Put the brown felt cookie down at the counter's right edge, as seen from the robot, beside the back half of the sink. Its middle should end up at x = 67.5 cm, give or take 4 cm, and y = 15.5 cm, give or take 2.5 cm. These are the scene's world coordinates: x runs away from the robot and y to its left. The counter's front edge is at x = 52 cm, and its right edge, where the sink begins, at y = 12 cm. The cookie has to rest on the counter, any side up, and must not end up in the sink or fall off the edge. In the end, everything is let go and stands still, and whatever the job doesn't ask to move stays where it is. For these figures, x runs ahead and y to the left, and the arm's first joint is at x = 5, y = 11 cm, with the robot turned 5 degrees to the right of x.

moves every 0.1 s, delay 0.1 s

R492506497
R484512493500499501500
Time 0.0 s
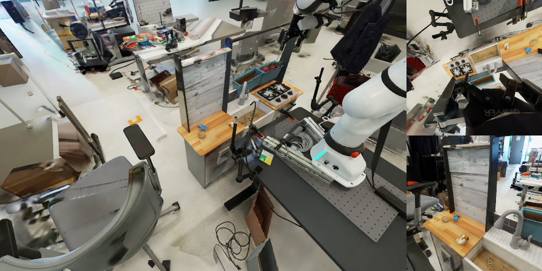C549 R610597479507598516404511476089e643501359

R473520489501498501500
R465525486502498502500
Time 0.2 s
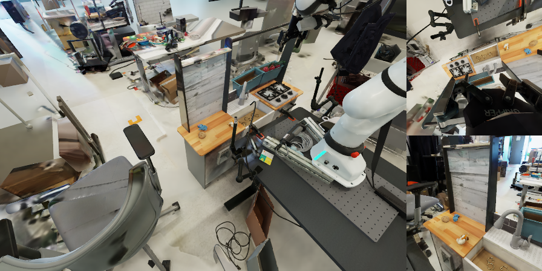C549 R608598478507598516404511475089e643501359

R462528485502498502500
R462528484502498502500
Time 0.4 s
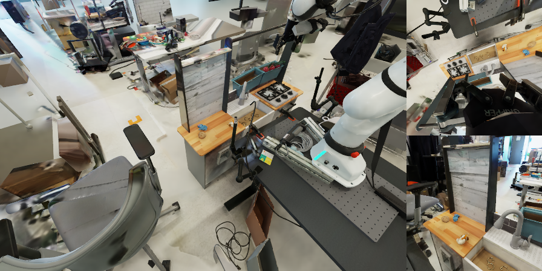C549 R603602476506598517404511473089e642501360

R463528484502498503500
R463528484502498503500
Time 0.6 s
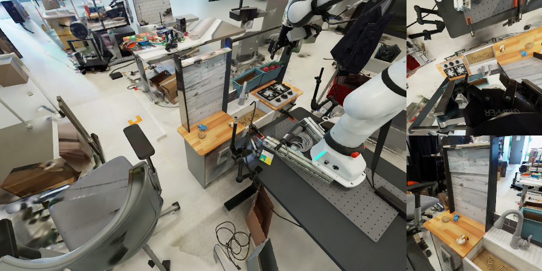C549 R597606474505598517405510471089e641501360

R472521488502499503500
R471521488502499503500
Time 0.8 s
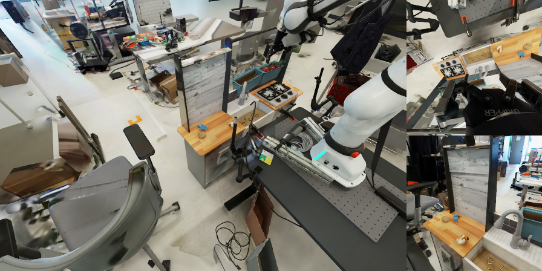C549 R592610471504598518405510470089e640501361

R470522488502499503500
R466525486502498503500
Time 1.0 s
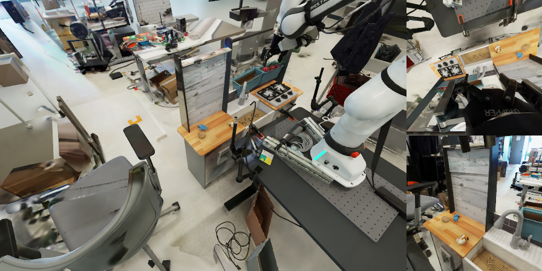C549 R588613469503598519405509469089e639501362

R472521488
R471523488501498502500
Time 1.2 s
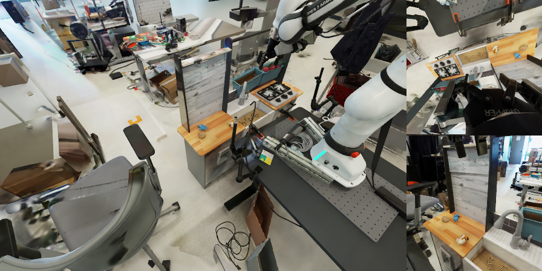C549 R583617467502598520406508468089e638501364

R470523488502498502500
R466526486502498502500
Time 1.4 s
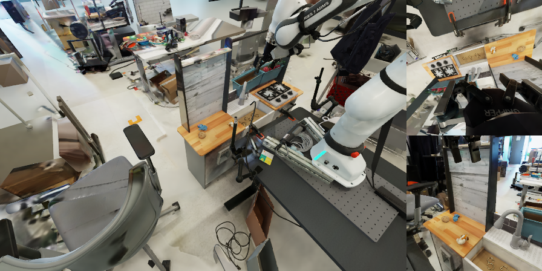C549 R579620465501598520406507466089e636501365

R472522489502498502500
R472523489502498502500
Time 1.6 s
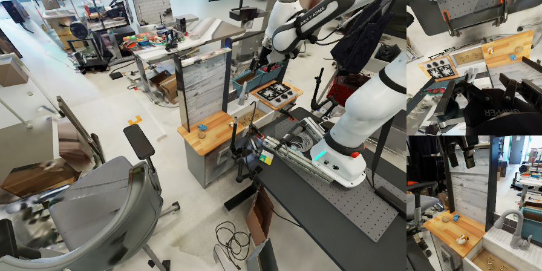C549 R574624462499598520407506465089e635502367

R471524489503497502500
R468526488503497502500
